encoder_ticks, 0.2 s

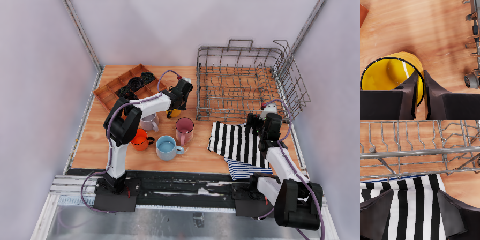R joints -5 55 21 5 1 -3, 297 -337 91, 86 -10 -51, -8 -100 5, 75. L joints -37 116 83 -18 -17 -16, 419 37 66, 65 -13 -75, -24 -97 -3, 8. Camera -199 11 928, 52 3 -85, 4 -100 -1
1991,2676,2284,2103,2060,2011,75,1629,3363,2993,1843,1858,1861,8

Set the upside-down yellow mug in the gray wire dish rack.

1969,2638,2311,2040,1975,2050,48,1633,3329,3048,1756,1872,1854,0
